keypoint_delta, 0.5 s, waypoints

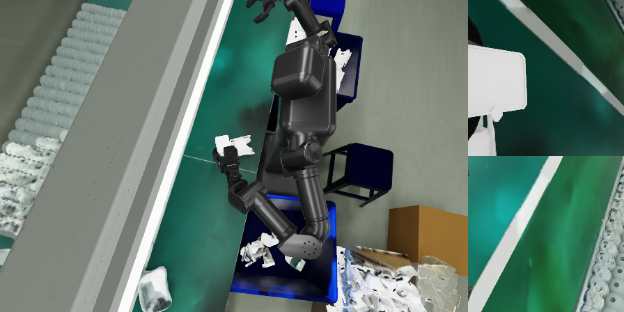R 74 988 1068, -77 58 -27, -34 -2 94, 94. L -50 1078 370, -23 56 80, 97 11 20, 63. Camera 1602, 0 96 30, 100 0 0

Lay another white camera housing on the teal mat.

L500503499530503508470497495
